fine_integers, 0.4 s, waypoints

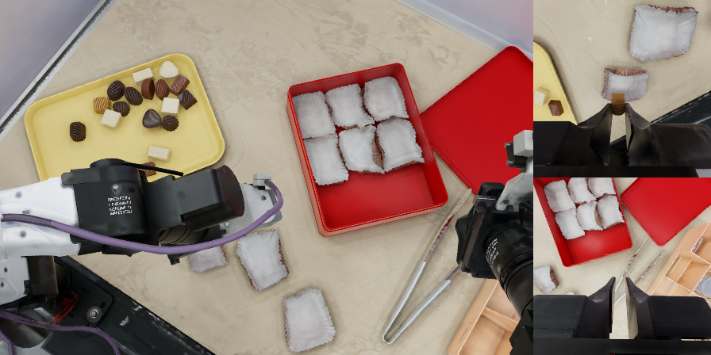R 361 -157 206, 61 32 -72, 46 -89 0, 13. L 183 141 80, 24 -18 -95, -65 -76 -2, 19. Camera 153 -2 751, 22 14 -96, 53 -85 0
36064,-15711,20631,-26785,-6608,-10802,1294,18263,14102,8003,28360,-10427,4507,1891

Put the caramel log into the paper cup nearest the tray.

36087,-15702,20648,-26785,-6608,-10803,1330,18357,13493,8065,27903,-10730,4742,1390
